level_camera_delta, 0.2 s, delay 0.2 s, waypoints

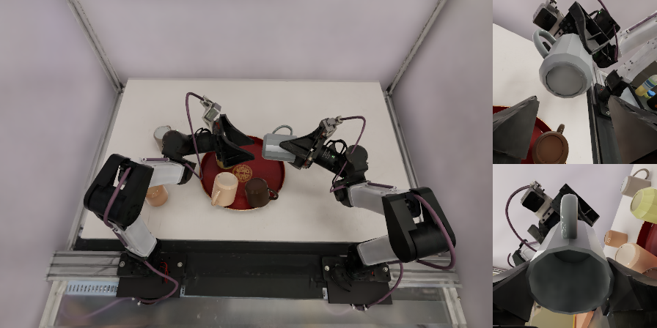R 105 703 461, -86 -12 49, 0 97 25, 75. L 8 693 459, 98 -16 7, -1 -49 -87, 86. Camera 939, 0 86 50, 100 0 0

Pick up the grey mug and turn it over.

R500501501499502500474 L497510501499501502501
